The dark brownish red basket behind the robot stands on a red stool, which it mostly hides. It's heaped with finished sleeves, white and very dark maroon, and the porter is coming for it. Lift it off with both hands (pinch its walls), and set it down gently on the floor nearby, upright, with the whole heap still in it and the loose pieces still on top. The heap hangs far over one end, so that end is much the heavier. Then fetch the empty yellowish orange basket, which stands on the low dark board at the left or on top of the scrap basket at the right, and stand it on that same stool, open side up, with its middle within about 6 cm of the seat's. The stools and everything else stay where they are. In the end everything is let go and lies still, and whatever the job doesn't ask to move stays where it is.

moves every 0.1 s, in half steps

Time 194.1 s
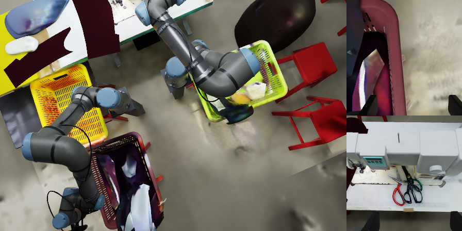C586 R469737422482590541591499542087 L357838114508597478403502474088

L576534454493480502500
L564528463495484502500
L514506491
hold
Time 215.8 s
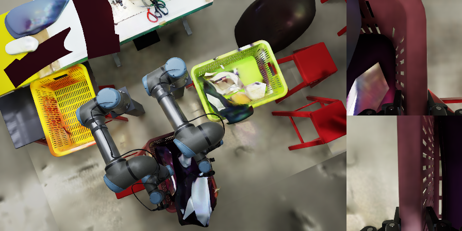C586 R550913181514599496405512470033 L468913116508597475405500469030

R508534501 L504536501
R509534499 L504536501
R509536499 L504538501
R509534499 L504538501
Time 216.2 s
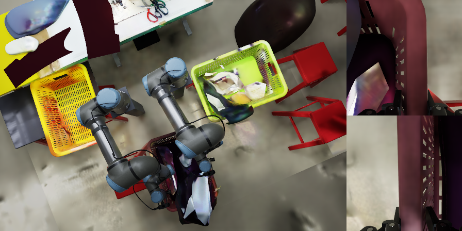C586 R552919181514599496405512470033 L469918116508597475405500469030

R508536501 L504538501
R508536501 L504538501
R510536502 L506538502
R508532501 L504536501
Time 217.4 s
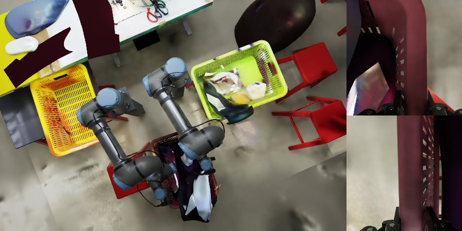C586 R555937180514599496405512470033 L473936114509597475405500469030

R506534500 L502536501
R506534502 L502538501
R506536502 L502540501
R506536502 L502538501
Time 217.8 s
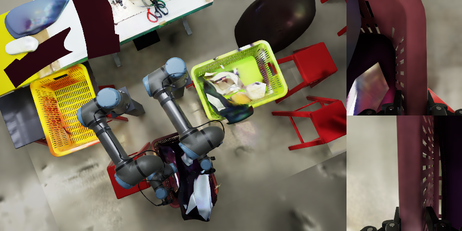C586 R556942179514599495405512470033 L474942114509597475405500469030

R506536500 L501538503
R506536500 L499538502
R506536502 L501540503
R506534502 L499536502
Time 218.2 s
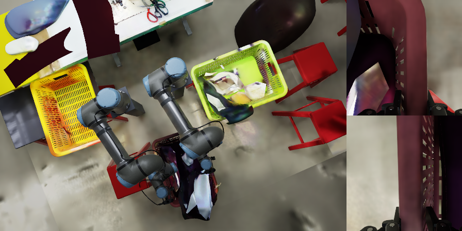C586 R557947179514599495405512470033 L475947113509596475405500469030

R506534502 L499536502
R504534501 L499536502
R504536501 L499540502
R503538503 L499540502
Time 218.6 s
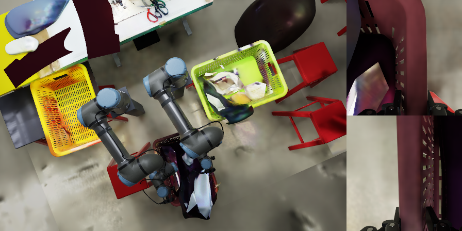C586 R558953179514599495405512470033 L475953113509596475405500469030

R504538501 L499540502
R503538503 L499540502
R506536502 L499538502
R505534504 L499536502
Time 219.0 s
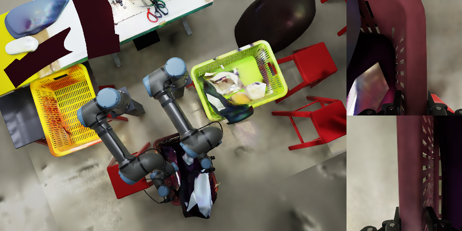C586 R559959178514599495405512470033 L476959112509597475405500469030

R503534503 L499538502
R503536503 L499538502
R503538503 L497540501
R503538503 L497538503
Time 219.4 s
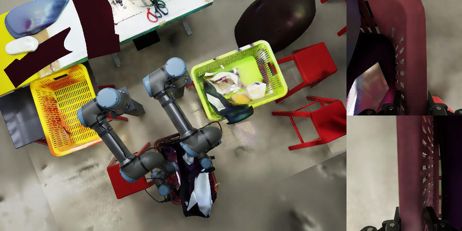C586 R559965178514599495405512470033 L477964112509597475405500469030

R502536505 L497538503
R502534505 L497536503
R502530505 L499532504
R503528503 L497530503
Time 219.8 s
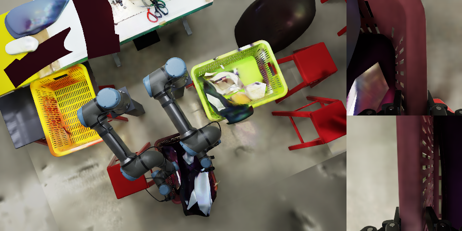C586 R559970178514599495405512470033 L477970112509597475405500469030

R503526503 L497526503
R500520504 L497522503
R500518504 L496520505
R500518506 L496520505
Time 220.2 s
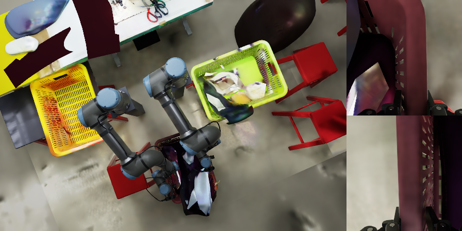C586 R560973177514599495405512470033 L477973111509597475405500469030

R500520504 L496522505
R500518506 L496520505
R500516504 L497518503
R500514504 L496518505
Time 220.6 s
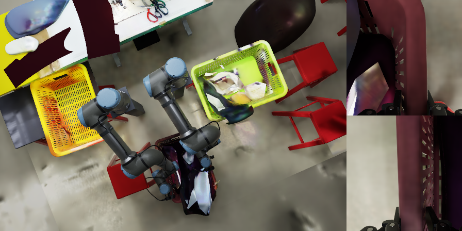C586 R560975177514599495405512470033 L478975111508597475405500469030

R500514504 L496516505
R500514504 L494516504
R500512504 L494514504
R500510504 L496514505
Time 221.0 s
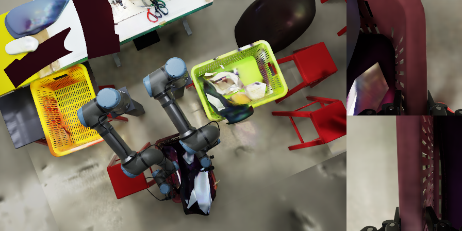C586 R560977177514599495405512470033 L478977111509596475405500469030

R500510506 L493512506
R500510504 L494512504
R500510504 L494512504
R500510504 L496512505
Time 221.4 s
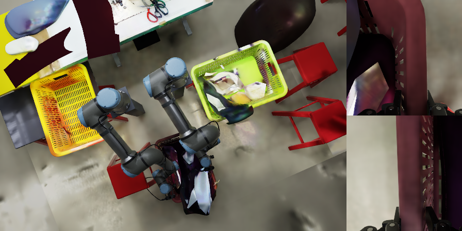C586 R560978177514599495405512470033 L478978111509596475405500469030

R500510506 L493512506
R500510506 L493512506
R500510504 L496512505
R500510504 L496512505
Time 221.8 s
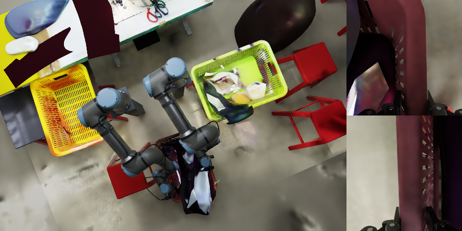C586 R560979177514599495405512470033 L478979111509596475405500469030

R500510504 L494512504
R500510504 L494512504
R500510504 L494512504
R500508506 L494510504
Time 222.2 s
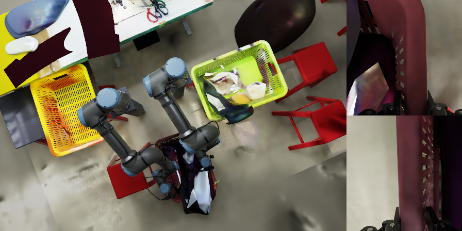C586 R560980177514599495405512470033 L478979111509596475405500469030

R500506506 L493508506
R500504506 L493508506
R500504504 L493506506
R500504504 L494506504
R500504504 L494506504
R500502504 L497504503
R500502504 L496506505
R500502504 L496506505
R501502503 L495506502
R501502503 L494506504
R501502503 L497504503
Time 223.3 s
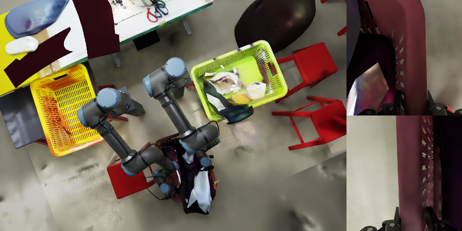C586 R560980178514599496405512470033 L478980112508597475405500469030

R501502503 L494504504
L497502503
L497502503
L497502501
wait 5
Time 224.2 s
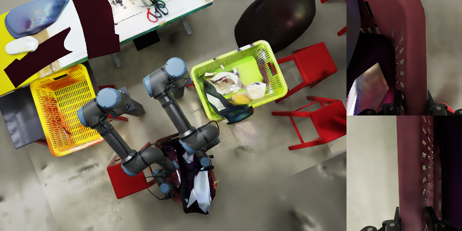C586 R559980178514599496405512470033 L477980112508597476405500469030

R501502503500498500515 L497502501500500500518
R501502503500498500515 L497502501500500500518
R501502503500498500515 L497502501500500500518
R497502501500500500508 L499504504502500501510
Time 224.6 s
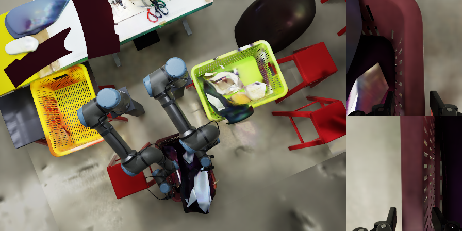C586 R560980178514599496406512469048 L477980111508597475405500469048

R497502501 L499504504
R497502501 L499502504
R497502503 L499504504
R497502501 L499502504
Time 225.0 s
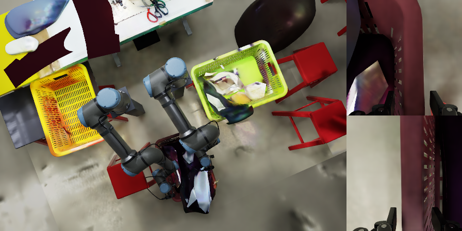C586 R560980178514599496406512469048 L477980112508597476405500469048

hold
L497502503
hold
R499490502 L501488498
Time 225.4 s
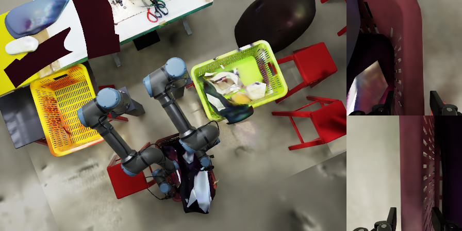C586 R560980178514599496406512469048 L477980112508597476405500469048

R499478502 L503476499
R501466498 L503466499
R505460493 L503464499
R502460494 L500464500
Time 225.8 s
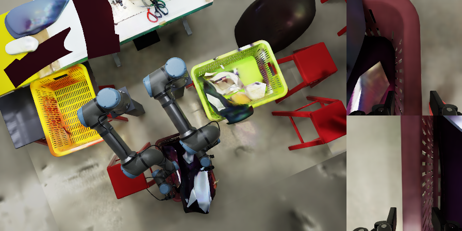C586 R559975179514599496406512469048 L477975112508597476405500469048

R502462494 L500466500
R504462495 L503466499
R504466495 L503468499
R504464495 L503468499
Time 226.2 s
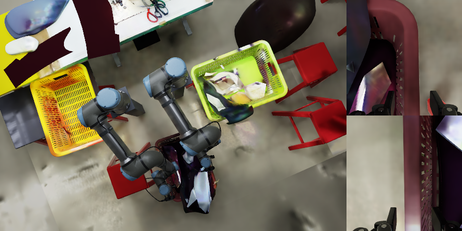C586 R559970179514599496406512469048 L477969112508597476405500469048

R504464495 L500466500
R504460495 L501466498
R503462497 L503464499
R504462495 L503466499
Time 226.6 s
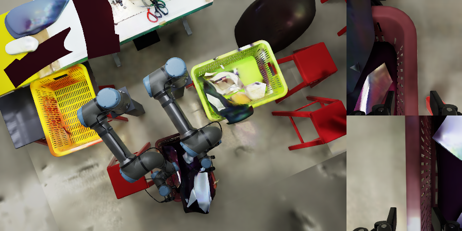C586 R559964179514599496406512469048 L477963112508597476405500469048

R504468495 L500470500
R504478495 L500482500
R503490497 L502494501
R503494497 L503498499
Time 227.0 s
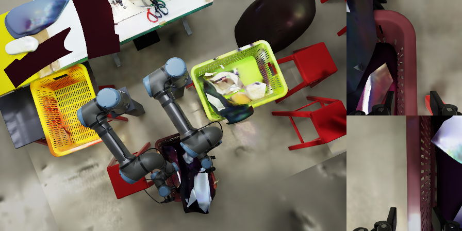C586 R559961179514599496406512469048 L477960112508597476405500469048

R504496495 L503498499
R504496495 L500500500
R503496497
hold
hold
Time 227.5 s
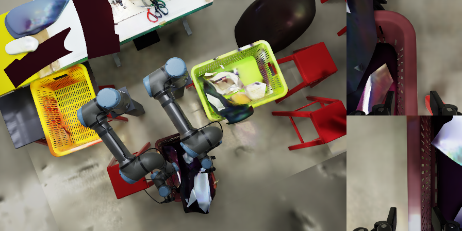C586 R560960178514599496406512469048 L477960112508597476405500469048

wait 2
L495490496
L477462481500500504500
L449420461505500510500
L417378444507500516500
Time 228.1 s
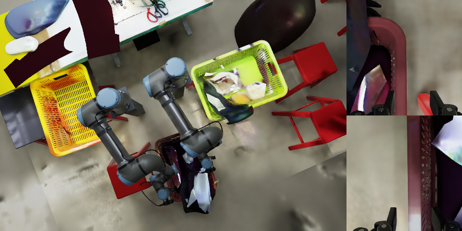C586 R560960178514599496406512469048 L471952108504597478405497469048

L386340441510502519500
L358310447513502522500
L333286461516502525500
L313270485518500524500
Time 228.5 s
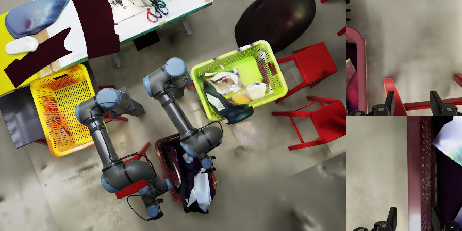C586 R560960178514599496406512469048 L445917100490599486406486469048

L298264512521500523500
L367348517514500514500
L369354533514498514500
L355346558516498513500
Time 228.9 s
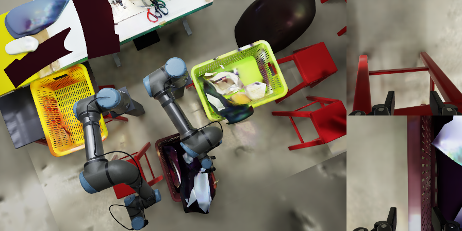C586 R560960178514599496406512469048 L417886104480598497408480466048

L310296587521498517500
L335322595520500514500
L364356591517500511500
L398394576514500508500
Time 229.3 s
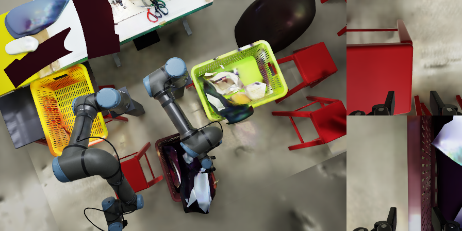C586 R560960178514599496406512469048 L389854120472596508410477463048

L436436550509498504500
L472472523
L492492505
hold
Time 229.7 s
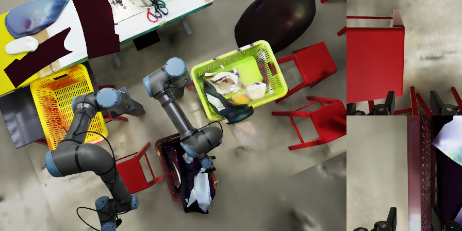C586 R560960178514599496406512469048 L383849125471595511411477462048

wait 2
L489500502
L455500506501502498500
L406500515
L354498527504502495500
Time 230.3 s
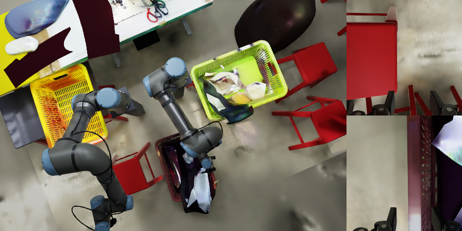C586 R560960178514599496406512469048 L369849127472595512410478462048

L313498546505502493500
L276498568505502491500
L252498597504502489500
L234498629504502489500
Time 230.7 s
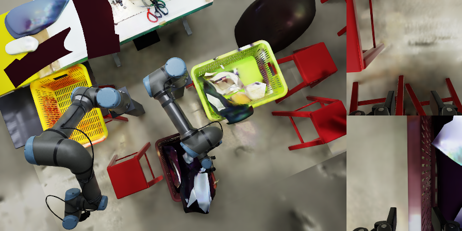C586 R560960178514599496406512469048 L331848141477596516409484463048

L227498662504504489500
L327498613503502493500
L334498635501502492500
L319498674499502491500
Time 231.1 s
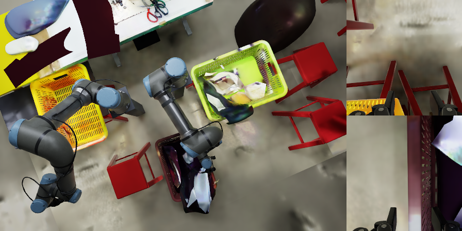C586 R560960178514599496406512469048 L288848171484597518407491464048

L338498658500502494500
L357498670500500494500
L356496706500500494500
L375498685500502494500
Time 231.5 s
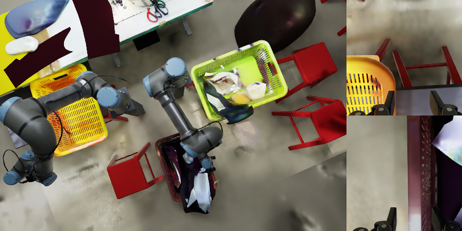C586 R560960178514599496406512469048 L265848202487598518407494465048

L400496686498502493500
L407498713498502493500
L417498691
L441498679
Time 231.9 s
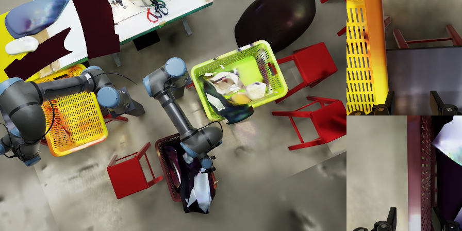C586 R560960178514599496406512469048 L250847235491598517406498466048

L453496694499500497500
L449496755
L471496718498500495500
L487498677
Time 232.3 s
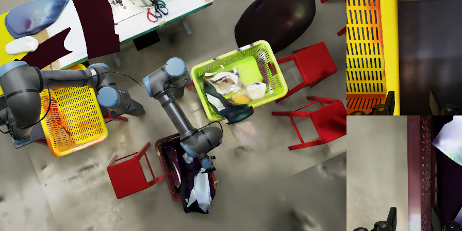C586 R560960178514599496406512469048 L242847274493598517406499466048

L496498633
L499498579
L500498534
L502500507
